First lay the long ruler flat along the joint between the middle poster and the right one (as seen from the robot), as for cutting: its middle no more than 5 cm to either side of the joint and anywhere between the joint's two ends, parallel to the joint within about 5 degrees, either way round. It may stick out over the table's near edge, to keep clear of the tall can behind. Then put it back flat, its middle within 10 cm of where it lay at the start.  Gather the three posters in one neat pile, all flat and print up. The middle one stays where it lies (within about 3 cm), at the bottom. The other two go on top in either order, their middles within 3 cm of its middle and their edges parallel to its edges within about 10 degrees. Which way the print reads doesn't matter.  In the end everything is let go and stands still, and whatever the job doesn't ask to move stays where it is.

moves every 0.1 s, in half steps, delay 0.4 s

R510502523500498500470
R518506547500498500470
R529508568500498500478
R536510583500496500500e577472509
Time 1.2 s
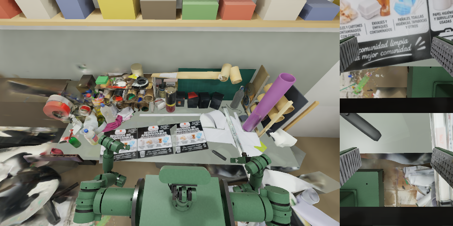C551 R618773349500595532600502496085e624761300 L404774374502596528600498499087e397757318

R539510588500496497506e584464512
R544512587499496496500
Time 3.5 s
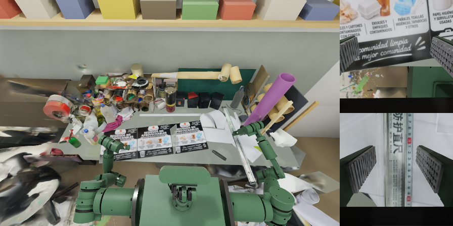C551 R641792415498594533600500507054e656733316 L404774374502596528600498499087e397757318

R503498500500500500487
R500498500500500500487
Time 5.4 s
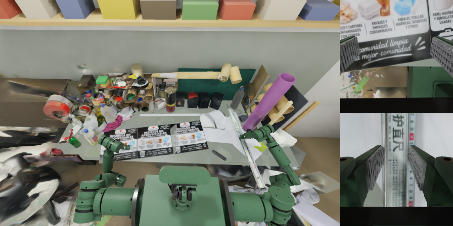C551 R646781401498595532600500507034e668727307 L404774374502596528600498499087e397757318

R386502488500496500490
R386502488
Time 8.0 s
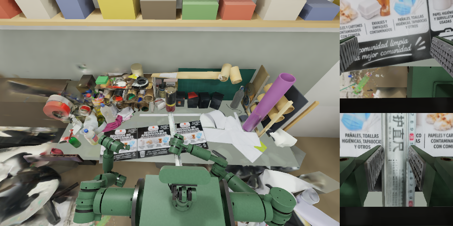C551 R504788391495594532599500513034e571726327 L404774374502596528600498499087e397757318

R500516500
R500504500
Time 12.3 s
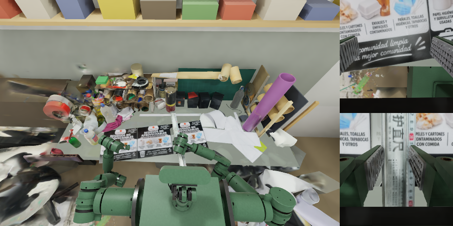C551 R515784390496595532599500514034e580729330 L404774374502596528600498499087e397757318

R608490506e561536484
R609492505
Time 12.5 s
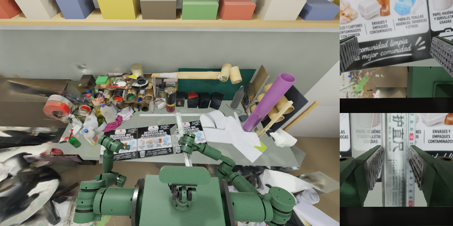C551 R527782390496595532599500514034e589733331 L404774374502596528600498499087e397757318

R614494512501504502490
R611496514
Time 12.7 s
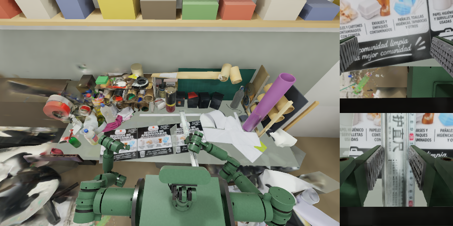C551 R538780390496595532599499515034e596736331 L404774374502596528600498499087e397757318

R611498514
R611498514500502500490
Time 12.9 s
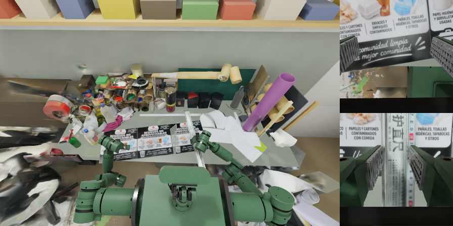C551 R549779391496595532599500515034e603740329 L404774374502596528600498499087e397757318

R611500514
R614500514500504500490
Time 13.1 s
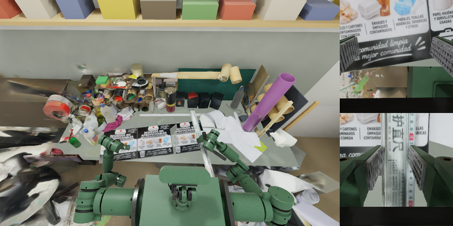C551 R562778392495594532599500514034e612742328 L404774374502596528600498499087e397757318

R612498513e557502479
R612498513499504498490e557498479
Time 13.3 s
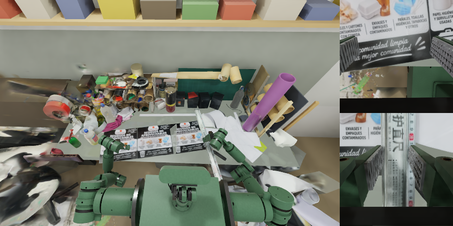C551 R574778394495594532599500513034e620742326 L404774374502596528600498499087e397757318

R611500514
R614498514
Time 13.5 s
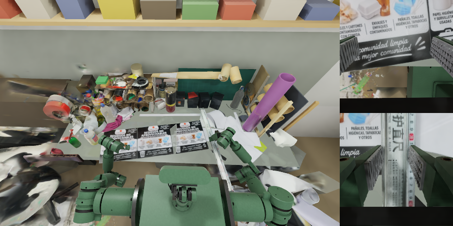C551 R586778395496594532599500512034e628743324 L404774374502596528600498499087e397757318

R612498513500504500490
R612498513
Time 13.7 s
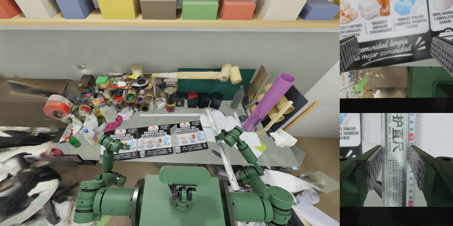C551 R598778397496595532599500511034e634743322 L404774374502596528600498499087e397757318

R614498514e577466472
R611498514500504500490e577458472
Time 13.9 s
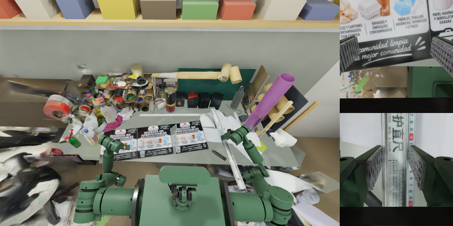C551 R610778398497595532599500511034e641742320 L404774374502596528600498499087e397757318

R600512510
R579530508
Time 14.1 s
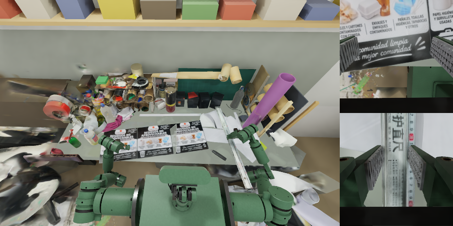C551 R623778400497595532600500509034e648740317 L404774374502596528600498499087e397757318

R542552503
R513566500e526498468
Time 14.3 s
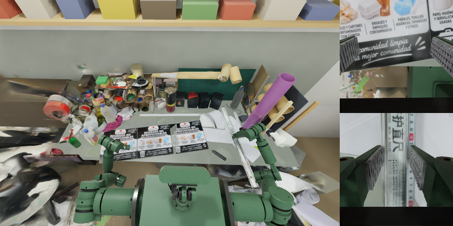C551 R634778401497595532600500509034e655737314 L404774374502596528600498499087e397757318

R503556498e529488473
R508540494
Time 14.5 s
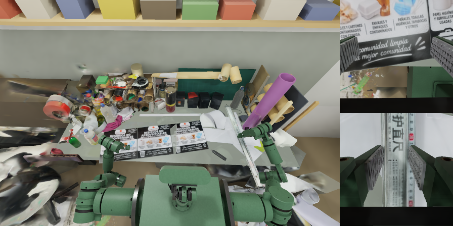C551 R644779403497595532600500508034e659735312 L404774374502596528600498499087e397757318

R503532498
R500532500
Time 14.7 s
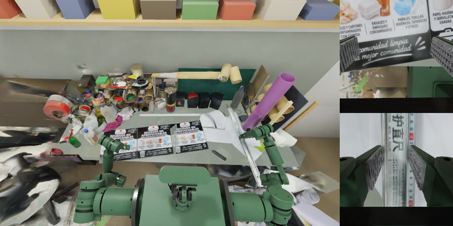C551 R647786404497594533600500508034e661735309 L404774374502596528600498499087e397757318

R499518498e516486491
R499504498e518482494
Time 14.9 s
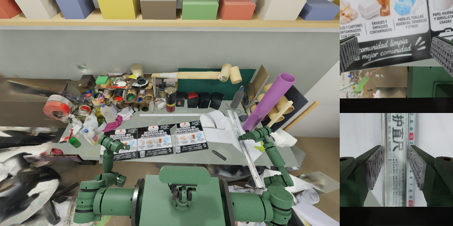C551 R648791403497595532600500508034e664734306 L404774374502596528600498499087e397757318

R504500499
hold
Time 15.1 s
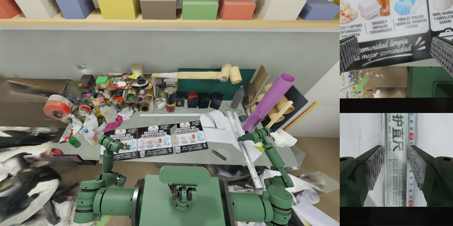C551 R648795403498595532600500507034e664734305 L404774374502596528600498499087e397757318

hold
R500500500500500500523 L526502501500508500460
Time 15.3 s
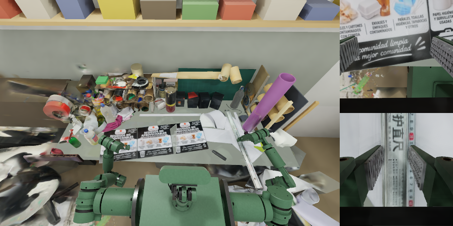C551 R648796403497595532600500508034e665733305 L404774374502596528600498499087e397757318

R500500500500500500523 L548506501500518500460
R500500500500502500520 L580510502498528501463
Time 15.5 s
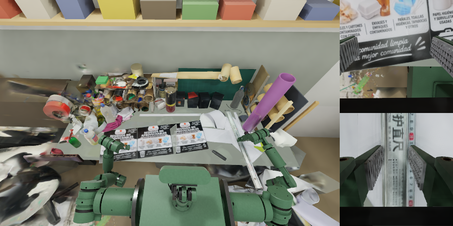C551 R648796403498595532600500508034e666733304 L404774374502596528600498499087e397757318

R500500500500502500506e519476496 L607512502498538501483
Re524470495 L612512503500540500500
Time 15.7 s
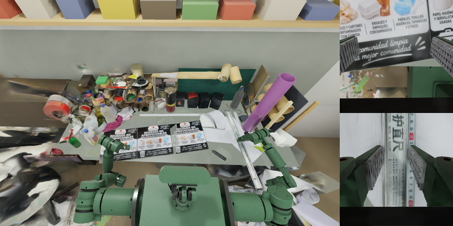C551 R648796403498595532600500508035e666733304 L405774374503596528600498498082e397757318

R506498498 L614514502500540500505
R499480498 L614514502500542503500
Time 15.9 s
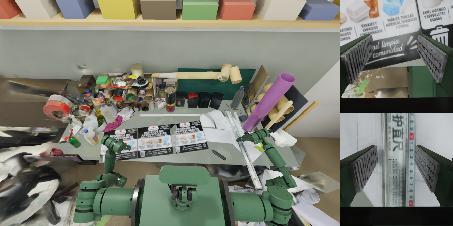C551 R648796403498595532600500507052e666732304 L412775374505596528599498489048e399758318

R499462498 L617512502500542503500
R499452496e523462500 L614512502498540501500
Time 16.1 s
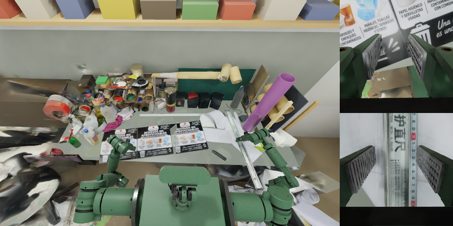C551 R648796403498595532600500507054e668731304 L424776374509596526597498474037e403758319

R500446490e526460498 L617512502498542501500
R506444475 L612512503500540500500
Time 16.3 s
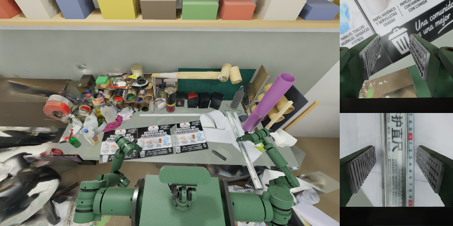C551 R648795403498595532600500507054e668730304 L437778375512596525591499459039e406757320

R503440465 L612512503501540502500
R502448466 L614512502500540503500
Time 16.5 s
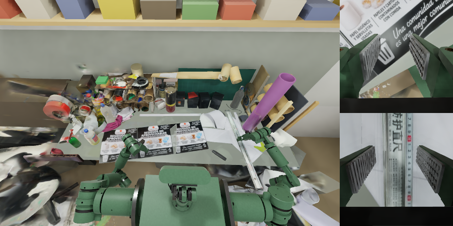C551 R648790403498595532600500507054e669728305 L450779375515596522584499445039e410756322

R501458472 L612510503498540501500
R500480483 L612510503500540500500
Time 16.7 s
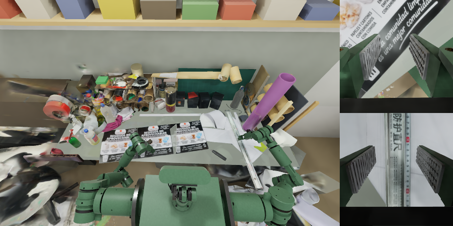C551 R648784401498595532600500507054e671725305 L463781375518596519574499433039e414754324

R499498496 L612510503501540502500
R498504497 L612512503500540503500
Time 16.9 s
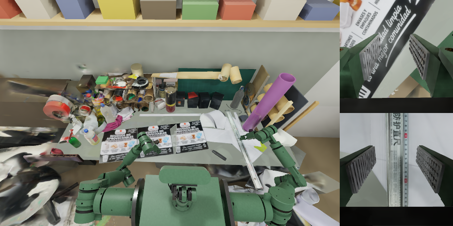C551 R649777397498595532600500507054e673723304 L475782375520597516562500422039e419751327

R498504497 L608510504500540503500
R499504496 L585506503500530500500
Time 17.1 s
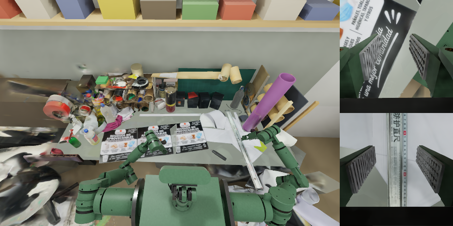C551 R649773395498595533600500507054e674722303 L488784375523597512549499413039e424748330

R499504496 L562504503500520500500
L528502501501510502500
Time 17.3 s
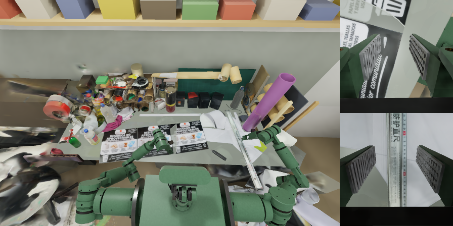C551 R649773395498594533600500507054e674721303 L501785376524597509535500406039e430743333

L507498500
hold
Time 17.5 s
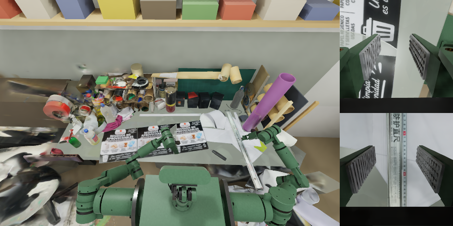C551 R649773395498595533600500507054e674721303 L512786376524597505521500402039e436737335

hold
hold
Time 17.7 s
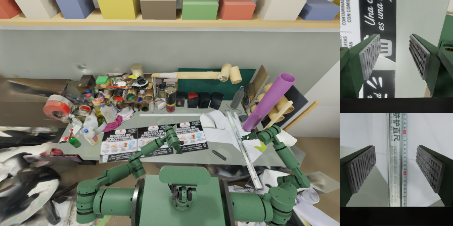C551 R649773394498595532600500507054e675721302 L517787376524597504515500401039e439734336

hold
L500516503
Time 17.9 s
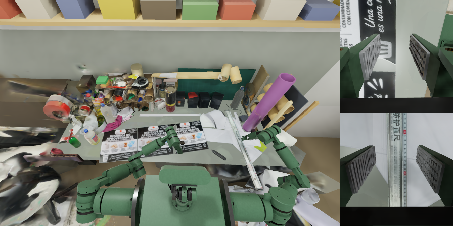C551 R649773394498595532600500507054e675720302 L518787376524597504515500401039e440734336

L498534504
L497534502
L498530501
L500524500
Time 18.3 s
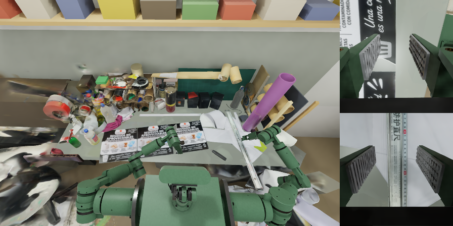C551 R649773394498595532600500507054e675720302 L518787376524597504515500401039e439734336

L499522498
L499512498498500501461
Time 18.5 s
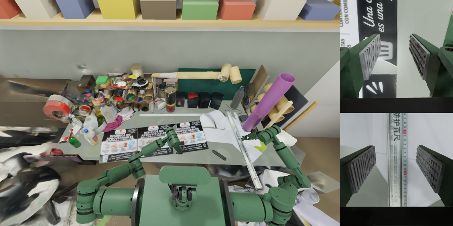C551 R649773394498595532600500507054e675720302 L518791377524597504515500401039e439735335

L500504500498500501461
L501500502500500500474
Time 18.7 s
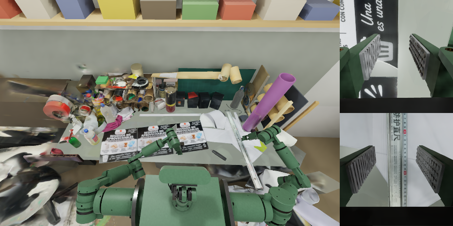C551 R649773394498595532600500507054e675720302 L518794377524597504515500401039e438736335

L500500500500500500493
L500500500499502498493
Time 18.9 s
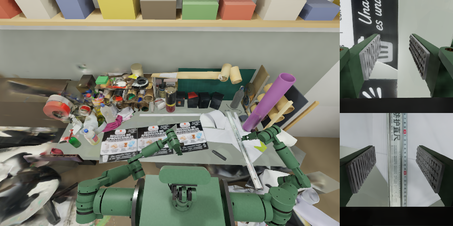C551 R649773394498595532600500507054e675720302 L518796377524597504515500401033e438737334

L500500500499502498493
hold
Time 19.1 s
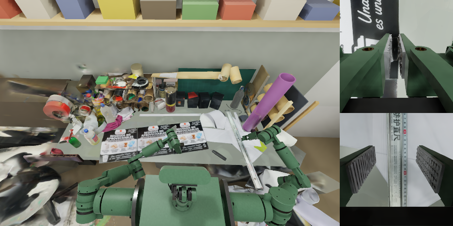C551 R649773394498595532600500507054e675720302 L518796377523597503515500401008e438737334

hold
hold
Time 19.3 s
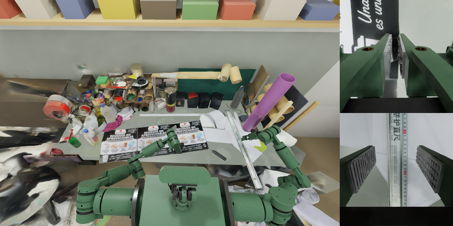C551 R649773394498595532600500507054e675720302 L518796377524597503515500401008e438737335

hold
L499472506506500501493
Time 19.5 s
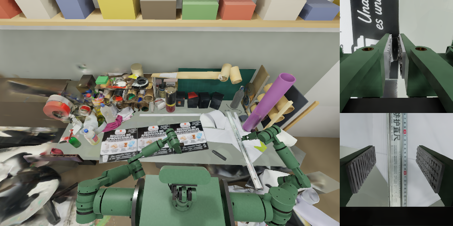C551 R649773394498595532600500507054e675720302 L518796377524597503514499401008e438737335

L499444508508500501493
L501416514511500502493
L498396521514500502493
L498390527516500501493
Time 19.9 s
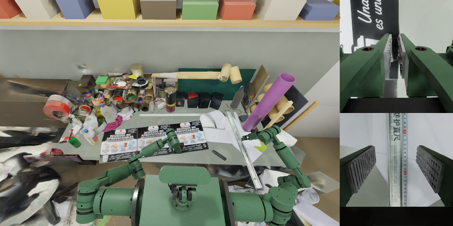C551 R649773394498595532600500507054e675720302 L517795377524597504514500401008e438736335

L497390530518500501493
L498390537518500501493
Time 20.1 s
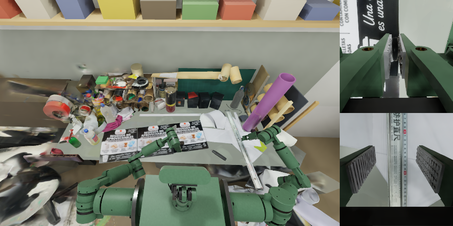C551 R649773394498595532600500507054e675720302 L517788378523597507514504401008e439734336

L497390545517500502493
L496394551517500502493
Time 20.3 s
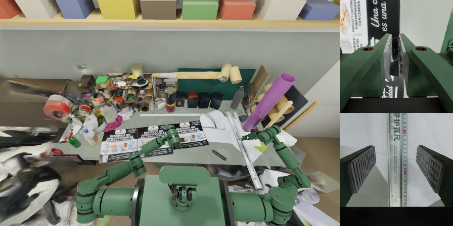C551 R649773394498595532600500507054e675720302 L517776381522597512514509401008e441729338

L494396555517500502493
L492396559517500502493e495416526
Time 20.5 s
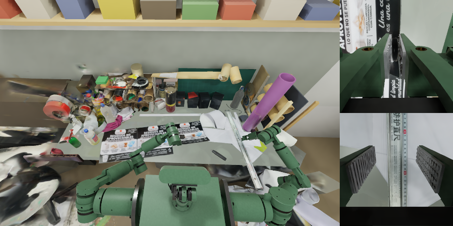C551 R649773394498595532600500507054e675720302 L516764384521596519515516402008e443724341

L492398559517500502493e492416523
L488402564517500502493
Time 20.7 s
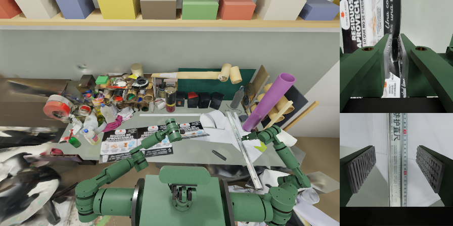C551 R649773394498595532600500507054e675720302 L516752389520595525514522404008e445716343

L491406567516500501493
L471416567514500502493
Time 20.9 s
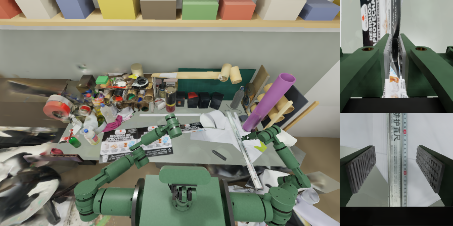C551 R649773394498595532600500507054e675720302 L515741395520593531514528405008e445708345

L453426563512500503493
L420458550508500501493
